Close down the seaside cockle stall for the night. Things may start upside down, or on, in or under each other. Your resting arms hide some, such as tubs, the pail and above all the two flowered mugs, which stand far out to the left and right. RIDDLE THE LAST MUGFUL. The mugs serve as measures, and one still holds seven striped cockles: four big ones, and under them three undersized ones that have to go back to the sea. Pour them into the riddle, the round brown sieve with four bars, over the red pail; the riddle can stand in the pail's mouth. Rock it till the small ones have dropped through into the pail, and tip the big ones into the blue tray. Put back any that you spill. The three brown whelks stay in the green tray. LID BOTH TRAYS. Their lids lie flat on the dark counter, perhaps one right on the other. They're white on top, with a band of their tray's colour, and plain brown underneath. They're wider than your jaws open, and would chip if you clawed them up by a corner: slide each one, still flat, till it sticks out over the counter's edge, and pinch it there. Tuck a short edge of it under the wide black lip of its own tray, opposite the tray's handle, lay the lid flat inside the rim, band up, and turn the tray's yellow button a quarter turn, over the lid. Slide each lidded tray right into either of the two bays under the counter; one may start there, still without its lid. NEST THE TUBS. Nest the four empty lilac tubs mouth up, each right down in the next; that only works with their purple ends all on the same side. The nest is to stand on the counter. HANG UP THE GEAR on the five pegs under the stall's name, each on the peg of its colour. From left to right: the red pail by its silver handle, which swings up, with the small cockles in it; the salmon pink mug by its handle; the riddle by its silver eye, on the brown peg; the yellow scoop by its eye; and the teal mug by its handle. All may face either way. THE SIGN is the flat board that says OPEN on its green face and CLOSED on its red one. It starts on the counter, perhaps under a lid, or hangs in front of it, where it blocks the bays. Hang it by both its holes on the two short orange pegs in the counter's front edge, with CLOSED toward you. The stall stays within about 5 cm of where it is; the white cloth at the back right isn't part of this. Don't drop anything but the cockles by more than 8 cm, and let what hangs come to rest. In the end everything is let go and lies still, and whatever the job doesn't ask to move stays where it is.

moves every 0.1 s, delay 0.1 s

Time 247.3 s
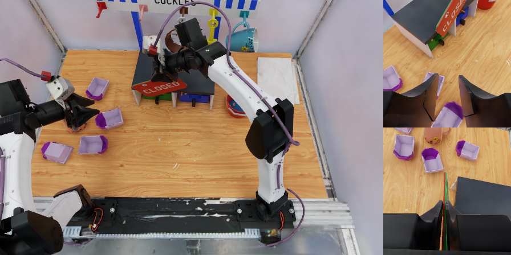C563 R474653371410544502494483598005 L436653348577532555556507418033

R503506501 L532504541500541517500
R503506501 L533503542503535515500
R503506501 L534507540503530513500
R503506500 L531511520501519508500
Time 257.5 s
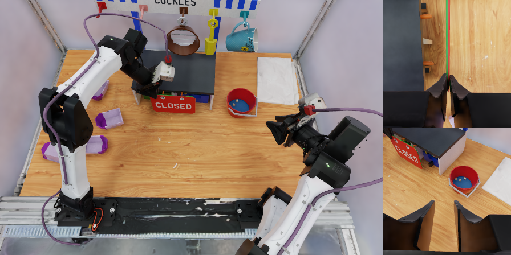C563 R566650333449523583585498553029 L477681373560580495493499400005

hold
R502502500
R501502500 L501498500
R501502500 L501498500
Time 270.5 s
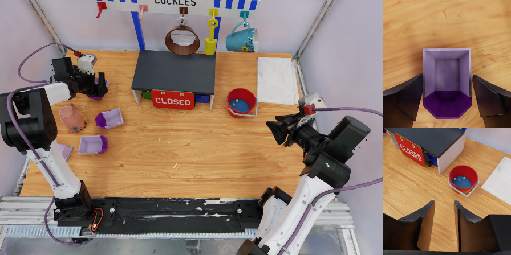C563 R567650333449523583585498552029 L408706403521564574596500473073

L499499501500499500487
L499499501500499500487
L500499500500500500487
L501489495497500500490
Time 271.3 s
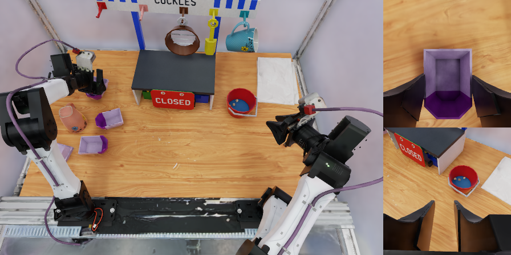C563 R567650333449523583585498552029 L408702403520568571597498475070

L525419477500491501490
L535424474500489501490
L540433472499488501490
L539451476498488500490
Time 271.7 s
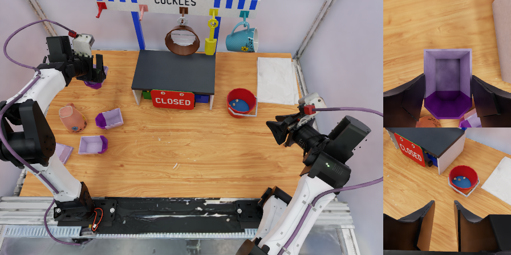C563 R567650333449523583585498552029 L417679400515565574598500480070

L535464480497488500490
L531473484498488500490
L519481486498489501490
L521483489499490501490
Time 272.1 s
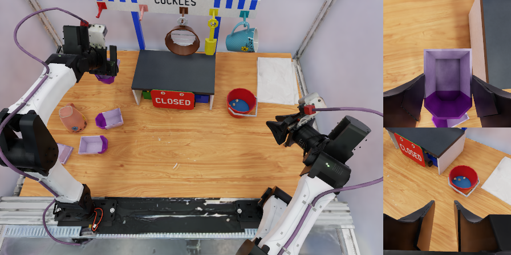C563 R567650333449523583585498552029 L432669398511566575599500486070

L525485491500490501490
L533484493501491501490
L527488494501493501490
L528494495500493501490
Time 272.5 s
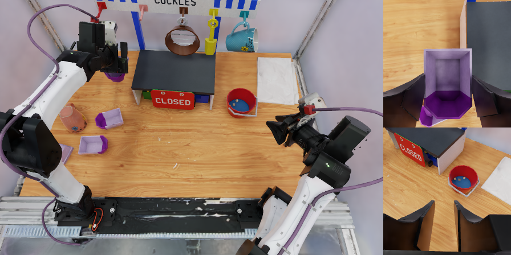C563 R567650333449523583585498552029 L442664397506564576600500492070

L527502496498492502490
L531505497497491502490
L525505496497493502490
L527503494497493502490
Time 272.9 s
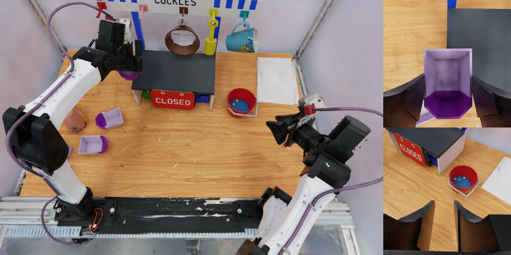C563 R567650333449523583585498552029 L454663397504564577600500495070

L526502494497492503490
L530501496498491503490
L522503495497492503490
L525505493497493503490
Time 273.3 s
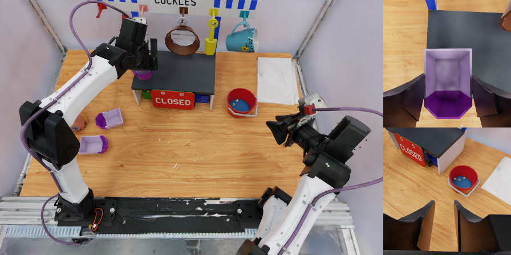C563 R567650333449523583585498552029 L467662397502564577600499498070

L523504494497493504490
L528502497498492504490
L520503496498493504490
L524506495498495503490
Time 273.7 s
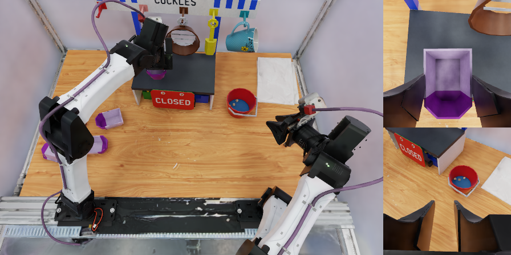C563 R567650333449523583585498552029 L479661398500564577600498501070

L523507496499495503490
L526504501500495502490
L522504502501495502490
L513513499500496503490
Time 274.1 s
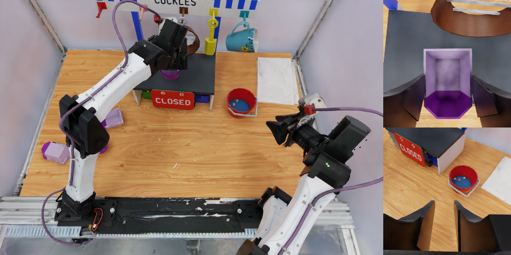C563 R567650333449523583585498552029 L490662399501563578600497502070

L503518497499497503490
L497519499500498503490
L495518500500498503490
L493516500500498503490
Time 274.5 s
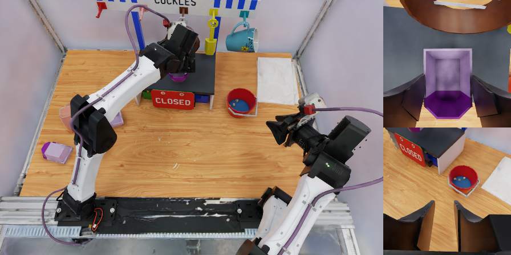C563 R567650333449523583585498552029 L496666398501564577600497501070

L493509500501498502490
L492508499501498503490
L491508498500498503490
L491507497500498503490
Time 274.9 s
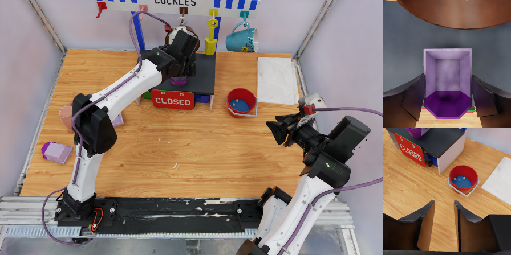C563 R567650333449523583585498552029 L496671398501564577600497501070

L491506497500498503490
L490505497500498503490
L490501497501498503490
L491499498501498502490
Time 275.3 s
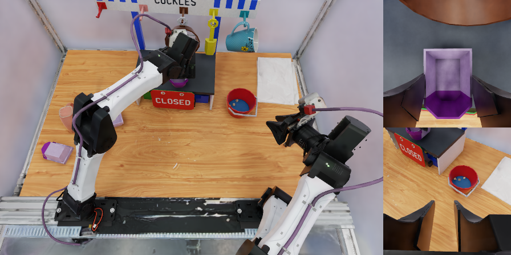C563 R567650333449523583585498552029 L496673398500565576600498501070

L491497497501498502490
L491495497501498502490
L491496497501498502490
L491496497501498502490
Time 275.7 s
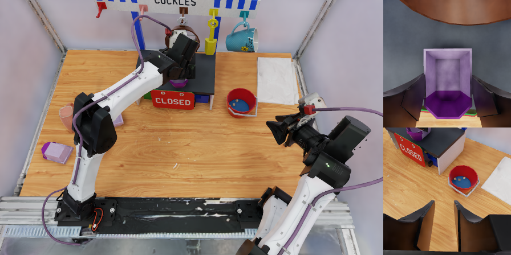C563 R567650333449523583585498552029 L496674398500565576600498501070

L492496497
L493496497
L496496498
L497496498
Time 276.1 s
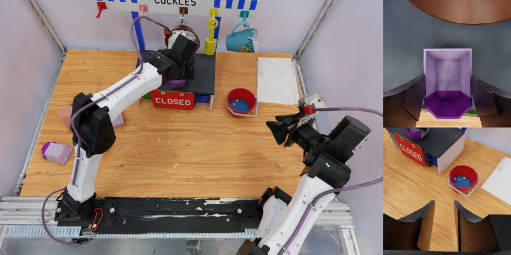C563 R567650333449523583585498552029 L494674398498564577600499503070

L498496499
L499497500
hold
hold
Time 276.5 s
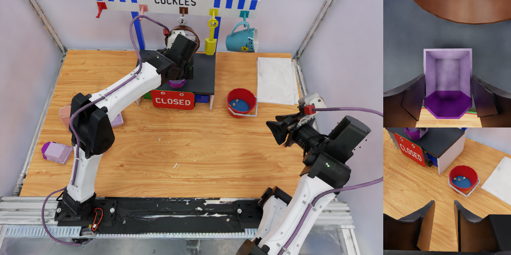C563 R567650333449523583585498552029 L494673397498564577600500503070

hold
L501501501
L501503501
L501503501500500500516
L501503501500500500516
L501502501500500500514
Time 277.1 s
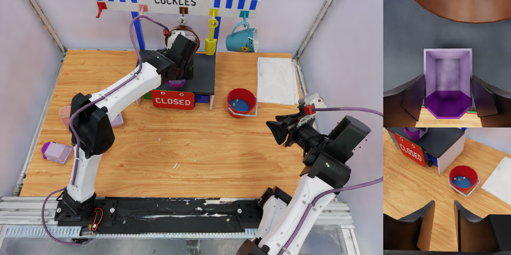C563 R567650333449523583585498552029 L493674397497564577600500503077

L501502501
L501502501
L501502501
L501502501
L501502501
L501502501
L499493494499500501500
L497483488497501502500
L500468486499505500500
